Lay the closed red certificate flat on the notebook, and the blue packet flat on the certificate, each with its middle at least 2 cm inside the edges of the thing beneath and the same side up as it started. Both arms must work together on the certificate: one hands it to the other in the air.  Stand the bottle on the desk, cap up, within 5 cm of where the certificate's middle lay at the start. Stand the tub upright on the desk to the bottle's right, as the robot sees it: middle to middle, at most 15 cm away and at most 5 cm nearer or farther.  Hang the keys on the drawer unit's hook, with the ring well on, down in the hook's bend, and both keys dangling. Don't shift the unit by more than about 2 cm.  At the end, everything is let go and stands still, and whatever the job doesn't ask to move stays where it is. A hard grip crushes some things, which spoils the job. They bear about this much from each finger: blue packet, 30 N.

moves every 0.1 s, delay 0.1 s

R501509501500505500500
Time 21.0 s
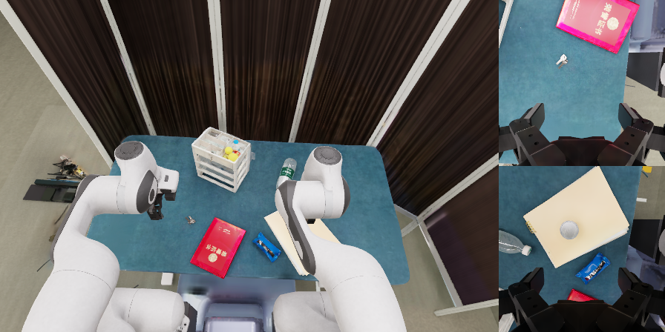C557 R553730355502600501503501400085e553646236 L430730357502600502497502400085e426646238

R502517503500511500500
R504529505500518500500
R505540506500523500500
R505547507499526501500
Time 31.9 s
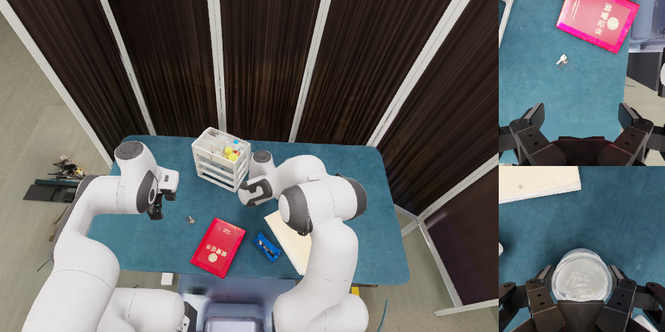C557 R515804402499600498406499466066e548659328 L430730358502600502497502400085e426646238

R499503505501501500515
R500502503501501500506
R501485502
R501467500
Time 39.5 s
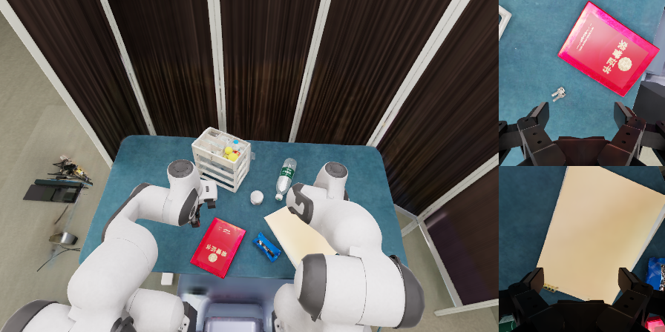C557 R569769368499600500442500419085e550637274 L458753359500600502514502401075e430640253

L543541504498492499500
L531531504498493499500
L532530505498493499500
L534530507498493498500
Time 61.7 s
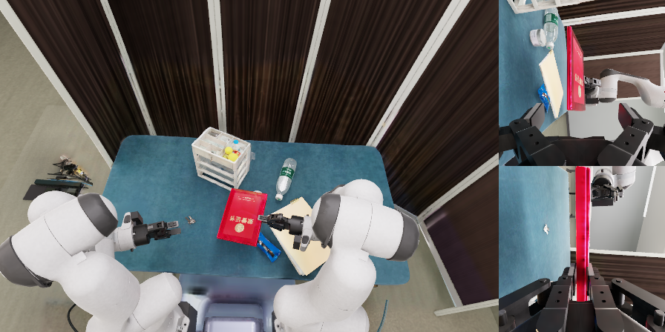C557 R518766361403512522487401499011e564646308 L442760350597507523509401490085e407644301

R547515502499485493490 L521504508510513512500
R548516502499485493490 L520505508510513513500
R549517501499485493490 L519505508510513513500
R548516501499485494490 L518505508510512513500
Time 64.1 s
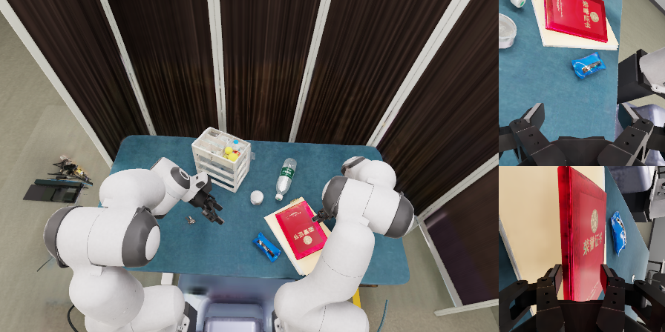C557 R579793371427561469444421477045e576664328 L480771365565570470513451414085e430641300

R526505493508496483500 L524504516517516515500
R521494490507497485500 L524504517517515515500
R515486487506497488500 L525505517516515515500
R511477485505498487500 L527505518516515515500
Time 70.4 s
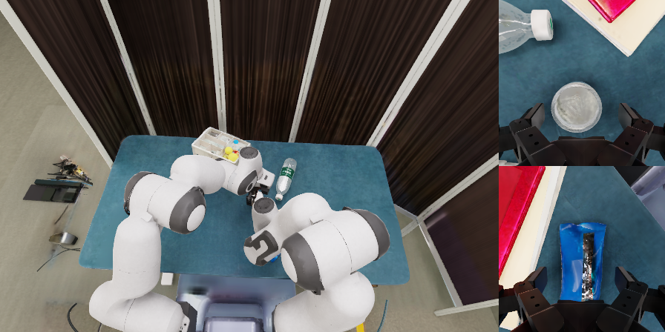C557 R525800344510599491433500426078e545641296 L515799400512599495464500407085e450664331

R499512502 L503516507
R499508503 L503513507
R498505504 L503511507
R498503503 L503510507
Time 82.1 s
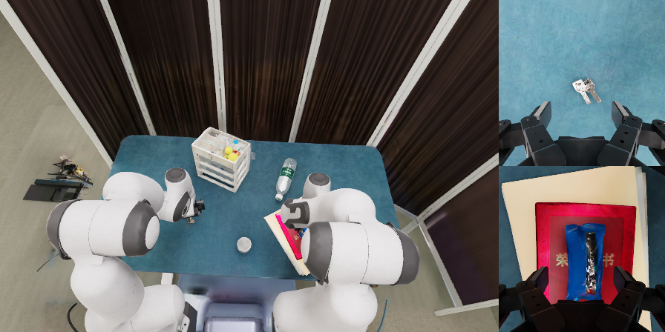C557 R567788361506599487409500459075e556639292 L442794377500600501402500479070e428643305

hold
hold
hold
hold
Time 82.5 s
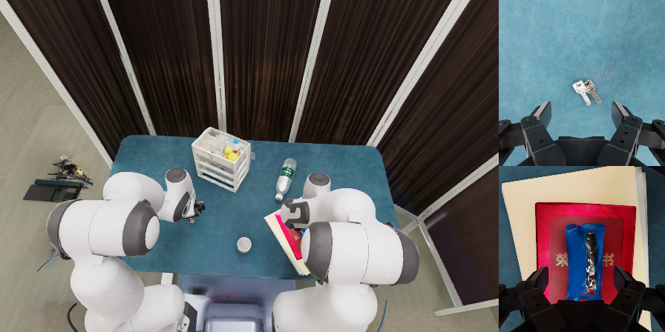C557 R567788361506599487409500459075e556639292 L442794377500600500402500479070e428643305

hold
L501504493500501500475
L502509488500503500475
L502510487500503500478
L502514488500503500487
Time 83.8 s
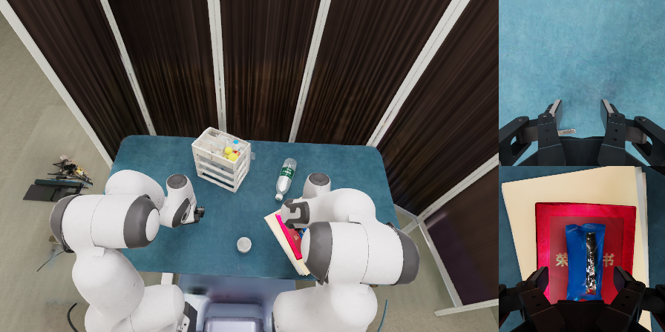C557 R567788361506599487409500459075e556639292 L443800372500600498401500483045e427645310

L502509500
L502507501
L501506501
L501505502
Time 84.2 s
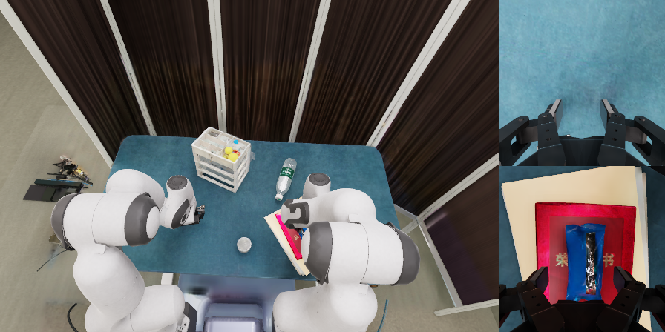C557 R567788361506599487409500459075e556639292 L443801372500600498401500483045e427646311

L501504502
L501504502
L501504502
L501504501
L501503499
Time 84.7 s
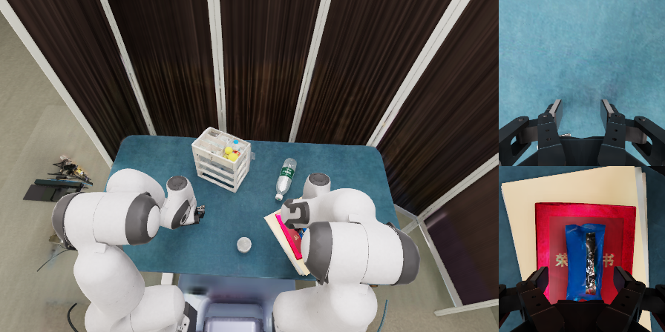C557 R567788361506599487409500459075e556639292 L443802373500600499401500483045e427646312

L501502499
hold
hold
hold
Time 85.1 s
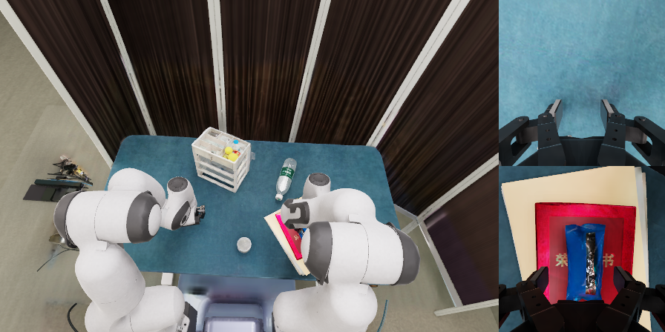C557 R567788361506599487409500459075e556639292 L443803373500600499401500483045e427647313

hold
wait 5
L500495502500495500525
L500491504500489500525
L501486507500482500522
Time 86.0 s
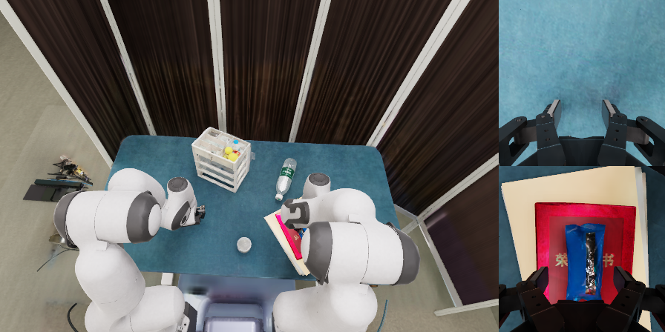C557 R567788361506599487409500459075e556639292 L443803372500600500402500481052e427647312

L503481509500477500514
L504478510500474500506
L505476511499473501500
L506479512498472500500
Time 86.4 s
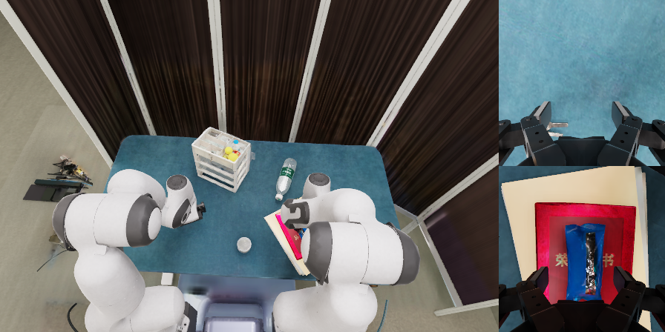C557 R567788361506599487409500459075e556639292 L443799375501600502408501460070e428645310

L507482514498471500500
L507487517498471500500
L508491520497471500500
L509494522497472499500
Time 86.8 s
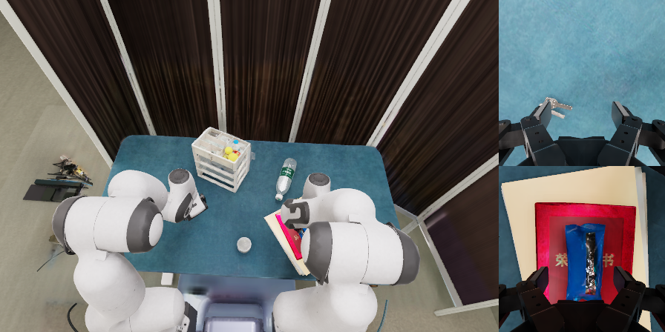C557 R567788361506599487409500459075e556639292 L445795379499600502423501436070e430644308

L510497522497473499500
L509500517497480499500
L508503515497482498500
L508504514497483498500
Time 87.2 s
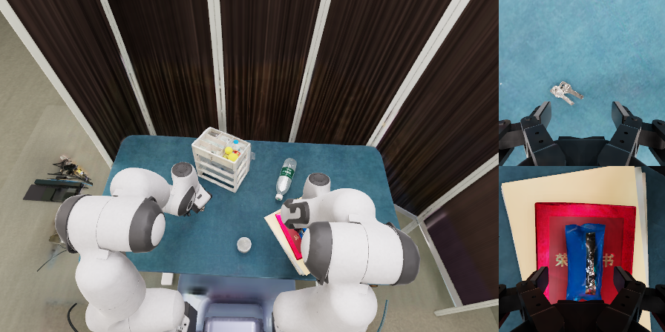C557 R567788361506599487409500459075e556639292 L446793385499600503441502420070e431645308

L507504513496484498500
L507504513496486499500
L508503512496487499500
L508503512497487499500
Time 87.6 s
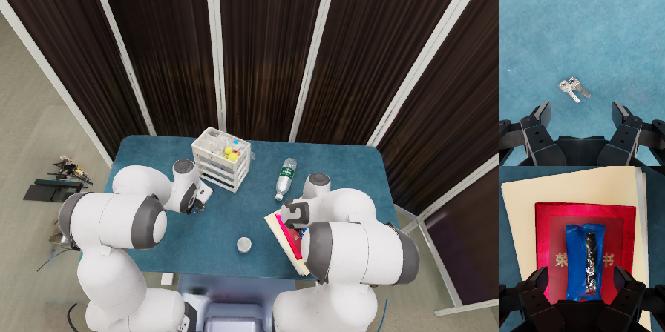C557 R567788361506599487409500459075e556639292 L447793388499600503453502412070e431646310

L508503512497487499500
L507503509497490498500
L506503507497494498500
L505503504497497499500
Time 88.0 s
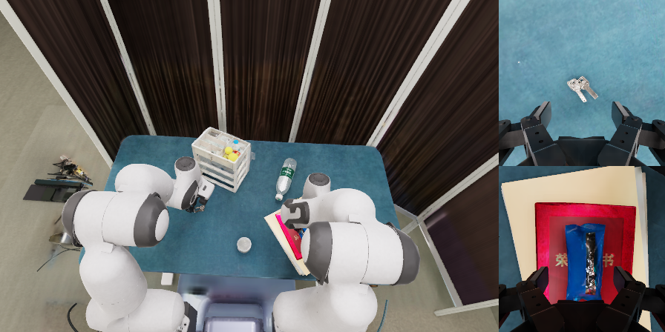C557 R567788361506599487409500459075e556639292 L448793390499600503462502407070e432646312

L504503503497498499500
L504503502497498499500
L504503502497498499500
L504502503497499499500
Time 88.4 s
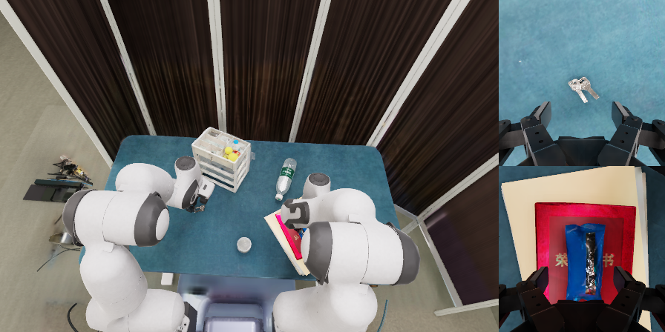C557 R567788361506599487409500459075e556639292 L449793390499600502464502407070e432647312

L503502502
L502501502
hold
hold
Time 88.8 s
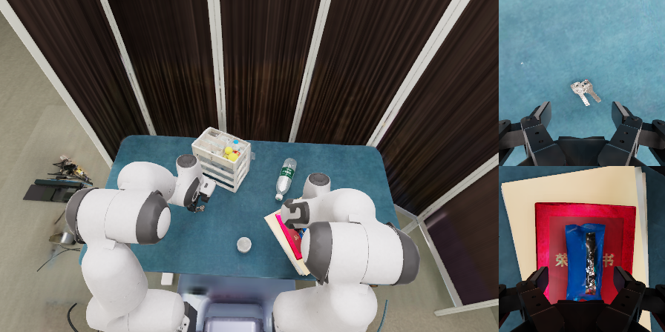C557 R567788361506599487409500459075e556639292 L450794391500600500465500406070e432647314

hold
hold
hold
hold
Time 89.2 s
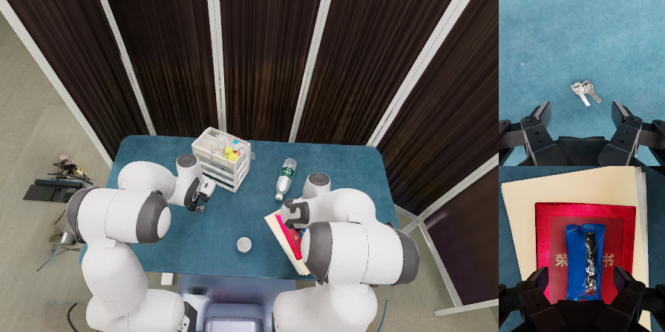C557 R567788361506599487409500459075e556639292 L450794391500600500465500406070e432647314

hold
hold
hold
L506505498500503500475
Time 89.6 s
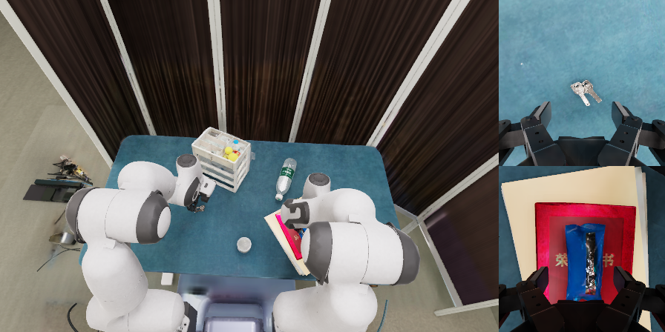C557 R567788361506599487409500459075e556639292 L450794391500600500464500407070e432648314

L511509497500505500475
L512510496500505500478
L511515497500504500487
L509517499501504500500
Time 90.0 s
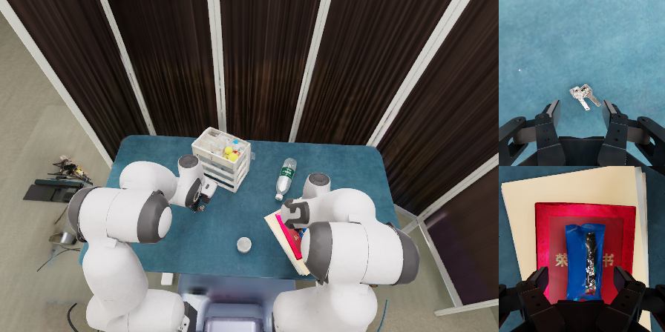C557 R567788361506599487409500459075e556639292 L451795390500600499462499408047e433648315

L506517501502503500500
L505517503502503500500
L504514503502502500500
L503513504502502500500
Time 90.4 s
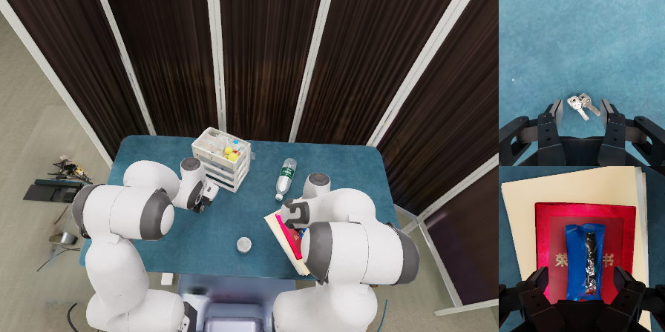C557 R567788361506599487409500459075e556639292 L453799389500600498460498408045e433649317

L502513505503502501500
L502511506503502501500
L502510506503502501500
L501508506
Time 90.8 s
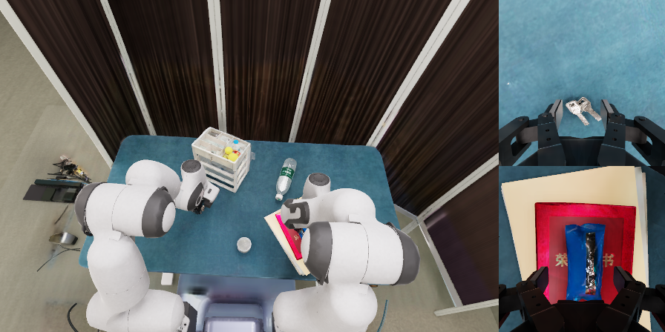C557 R567788361506599487409500459075e556639292 L453801389500600498459498409045e434651319

L501507506
L501505506
L501504506
L501504505
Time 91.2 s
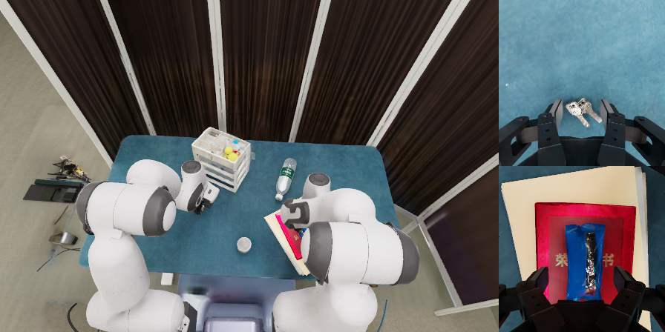C557 R567788361506599487409500459075e556639292 L453802389500600498459498409045e434651320

L501504505
L501504504
L501503502
L501502502
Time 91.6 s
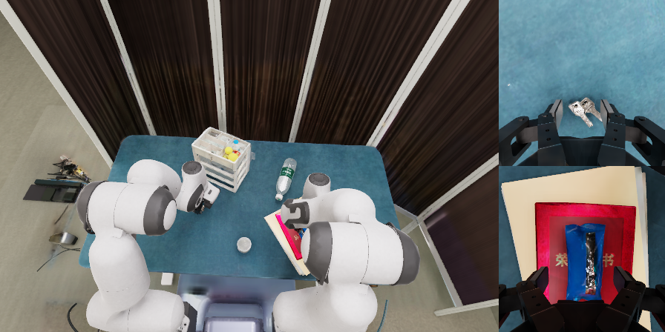C557 R567788361506599487409500459075e556639292 L453803390500600500457500410045e434652320

hold
hold
hold
hold
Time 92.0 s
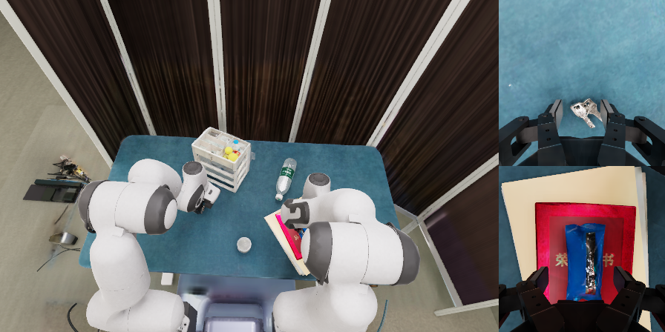C557 R567788361506599487409500459075e556639292 L454803390500600500458500409045e434652321

hold
hold
L500499499499500500460
L500499499499500500460
L500499499499500500460
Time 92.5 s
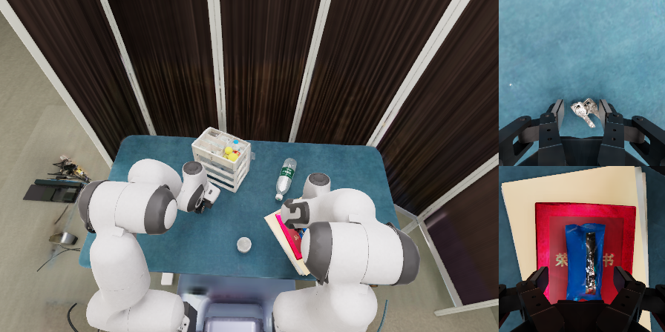C557 R567788361506599487409500459075e556639292 L454803390500600500458500409037e434652321

L500499499499500500467
L500499499499500500476
L500499498499500500482
L500491498499500500482
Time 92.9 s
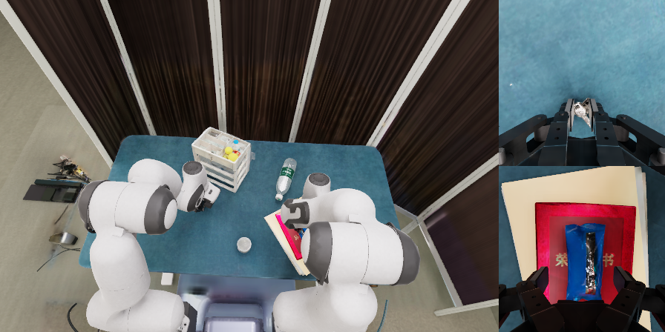C557 R567788361506599487409500459075e556639292 L454803390500600500458500409018e434652321

L500482498499500500482
L500469499
L501457498
L501449497
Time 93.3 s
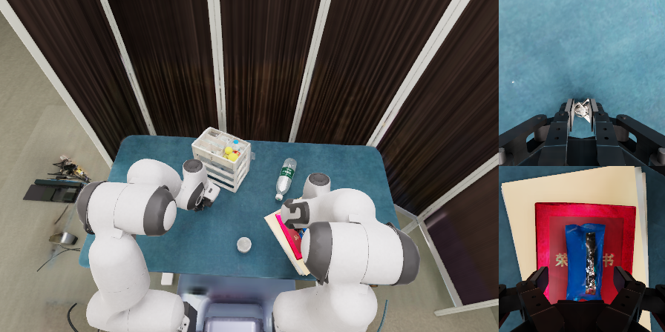C557 R567788361506599487409500459075e556639292 L453800391499600499458499409018e434651319

L501446496
L500459494
L500474493
L500488491
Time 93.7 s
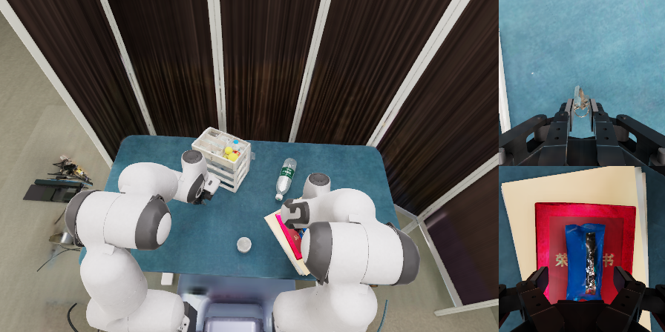C557 R567788361506599487409500459075e556639292 L454787392498600500459499409018e433646311

L500496490
L500499490
L500498491
L500497493
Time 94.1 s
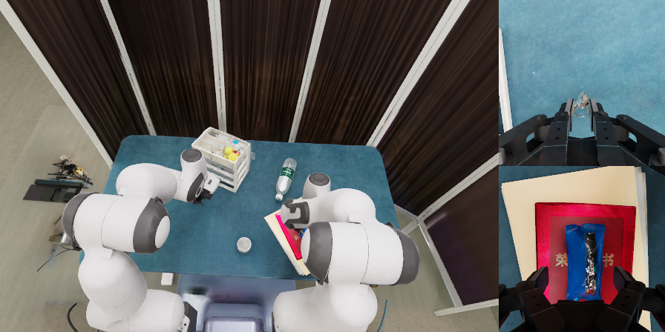C557 R567788361506599487409500459075e556639292 L454786391499600499459499409018e433645309

L500496496
L500496498
L500497499
hold
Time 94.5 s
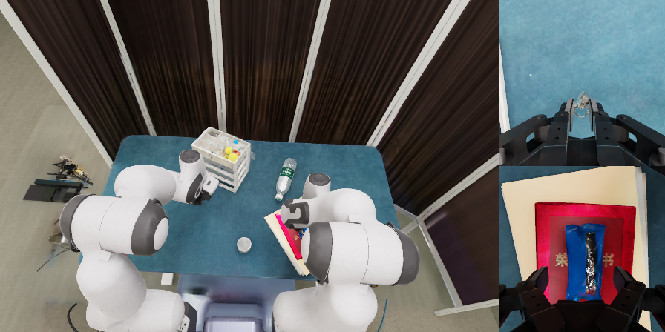C557 R567788361506599487409500459075e556639292 L454785390500600499458499409018e433644307

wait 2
L500502501
L500502501
L500501501
L500501501
L500501501
L500501501
R499499505500495500510 L500501501
R498499510500490500510 L500501501
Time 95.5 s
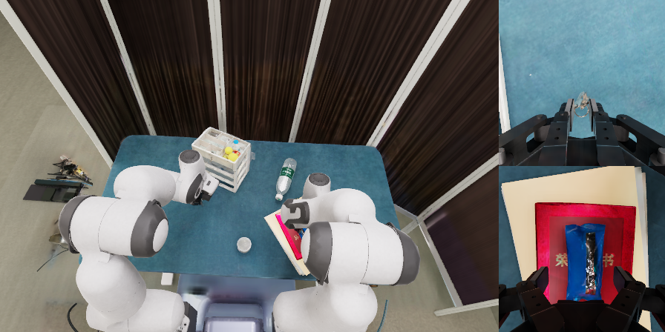C557 R567788361506599487409500459076e555639292 L454785390500600499458499409018e433644307

R496498517500482500507 L500501501
R495498524500476500500 L500501501
R495498529500473499500 L500501501
R495500531500472499500 L500501501
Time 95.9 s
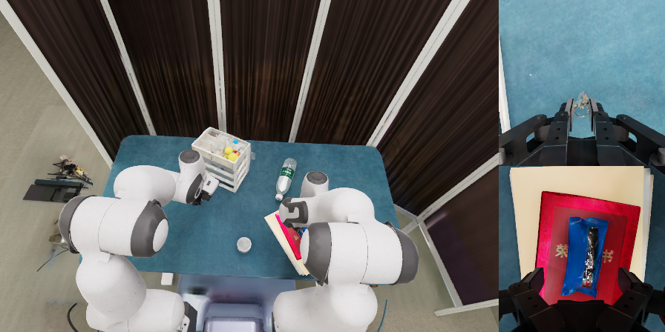C557 R565787364507599489416499446085e555639292 L454785390500600499458499409018e433644307

R495502532499471499500 L500501501
R495504532499470499500 L500501501
R494505533498470499500 L500501501
R494506533498470498500 L500501501
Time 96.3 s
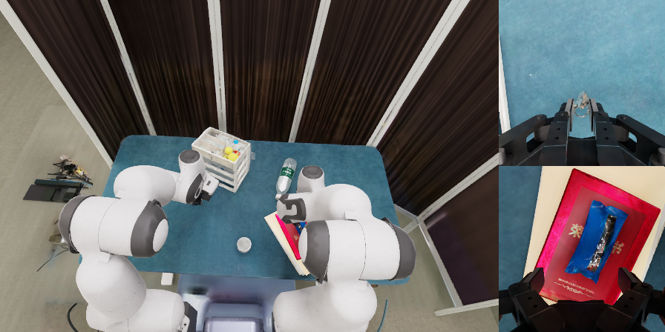C557 R564785371509599492433500426085e555640294 L453785390500600499458499409018e433644307

R494506534498470498500 L500501501
R494506534498470498500 L500501501
R494506534499471499500 L501497505502505500490
R494506534499471499500 L501493508504510501490
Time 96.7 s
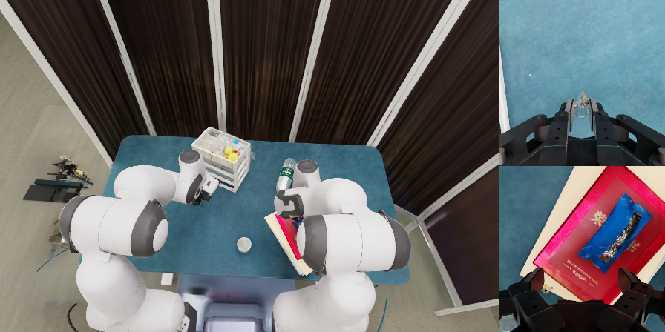C557 R562785378511599495456501410085e554641298 L453785390500600499458499409018e433644307

R494506534499470499500 L502487513506516502490
R494506534499470498500 L502481516507521503490
R493506535499470498500 L502477517508525504490
R493506535499470498500 L502474517509526505490
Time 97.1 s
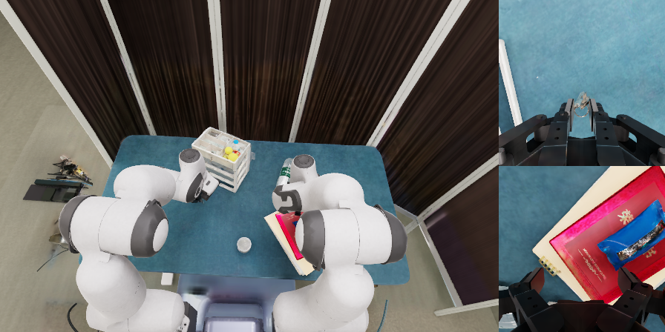C557 R560784385512599498482501402085e554642301 L454783393500600503445503416018e433644306

R493506535499470499500 L501473516510527505490
R494507535499471499500 L500472515510527505490
R495507535500471499500 L500472514509527505490
R496507536500471499500 L499473514509527505490
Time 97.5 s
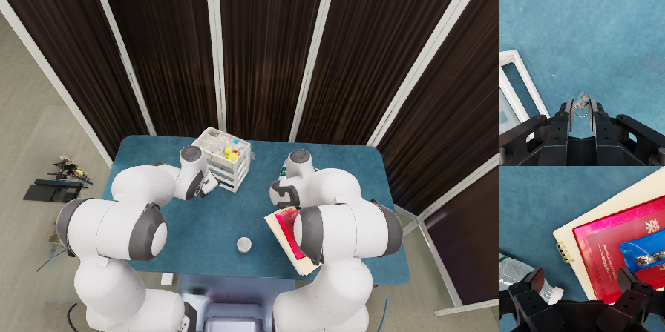C557 R557783393513599502509500400085e554644305 L455777399499599512426507434018e433643304

R496507536500470499500 L500473514509527505490
R496507536499470498500 L500473514510527505490
R496507536499470498500 L500473514510527506490
R495507535500471499500 L500473514510527506490
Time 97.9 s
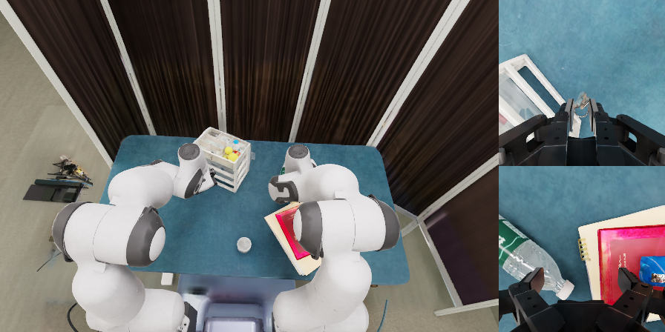C557 R555782400512599505536501407085e554645308 L456771403501598520411510456018e432642301

R495508535500471499500 L501473513509527506490
R495508535500471499500 L501473513509527505490
R495508535499471499500 L502473513509526505490
R494508536499470499500 L502473514509526504490
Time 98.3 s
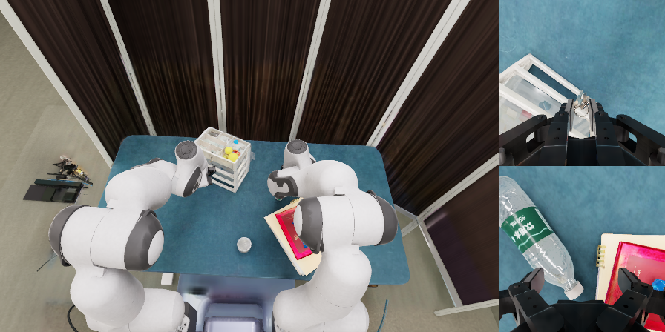C557 R554781408510599509560501420085e555647312 L456765408503596527402508482018e432641299

R494508536499470499500 L503473513509526504490
R494508535499472499500 L504474513509525504490
R496509528499479499500 L503479509507519503490
R497509525499481499500 L503481507506516502490
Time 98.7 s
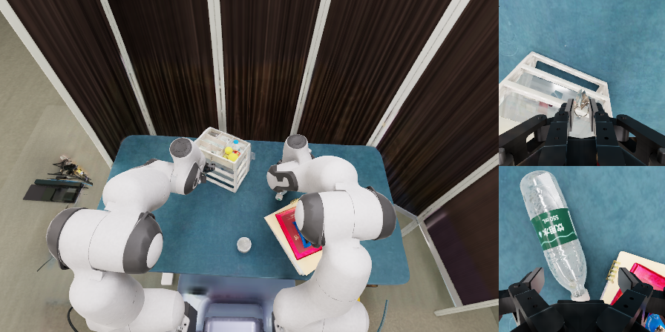C557 R552780415508599512579501439085e556649315 L457760413508594533400506507018e432641298

R497509522499483499500 L503482506505515502490
R497508521499484499500 L503483506505514502490
R498508520499485499500 L503483505505513502490
R498508519499486499500 L503484505505512502490
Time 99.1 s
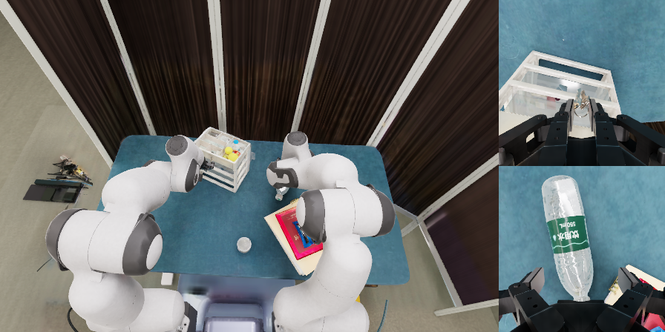C557 R551780420506599513587501451085e557651318 L457757415511593536402504521018e432640297

R499509518498487499500 L503484505505511502490
R499509517498487499500 L503484505505511502490
R499509515498489499500 L503486504504509502490
R500509512498492499500 L503488502504506501490
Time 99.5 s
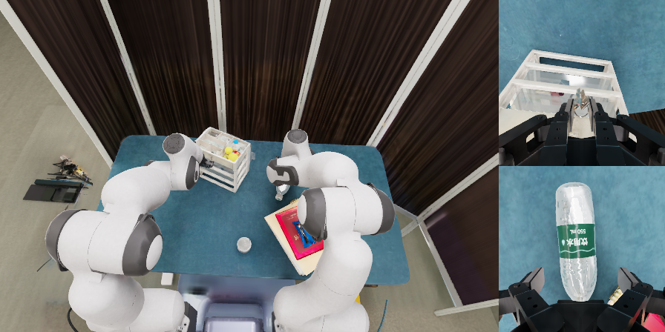C557 R550780423505599514592501461085e558652319 L458754417514592537405502532018e432640297

R500509509498495499500 L502490500503504501490
R501509507498496499500 L502491498502502500490
R501509506498497499500 L502492498
R501509506498497499500 L502492498
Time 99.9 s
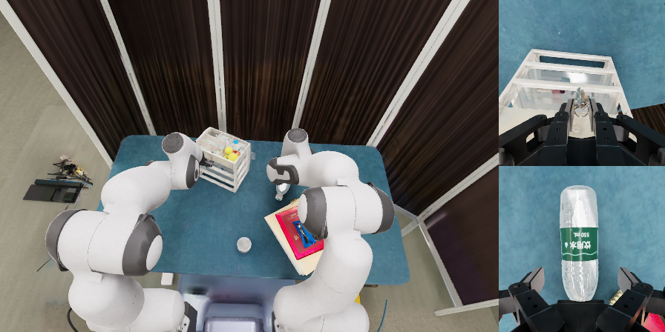C557 R550780424505599515593501464085e558653320 L458753418515591538406501535018e432640297

R501508506498497499500 L501493498
R501508506498498499500 L501495497
R501506505 L500498497
R501503503 L499501496
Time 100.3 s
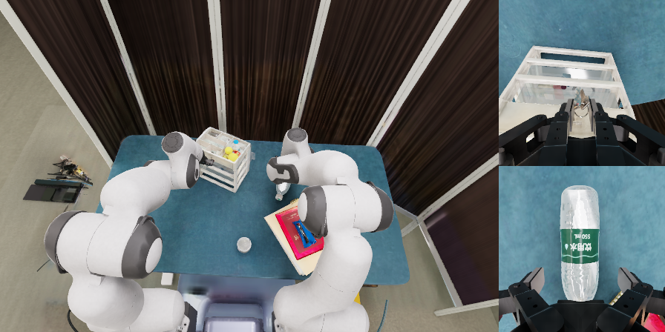C557 R550782425505599514594500466085e559654322 L459751418516591540407500536018e432640295

L499502497
L499502498
R500498499
R500498498
